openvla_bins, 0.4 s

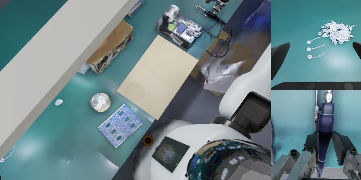R 405 -394 1135, -3 20 98, 57 -80 18, 23. L -532 304 756, -43 -54 73, 85 -50 14, 98. Camera 1032, 0 -23 -97

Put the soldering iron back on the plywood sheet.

128 126 110 128 128 128 0 128 128 128 128 128 128 255
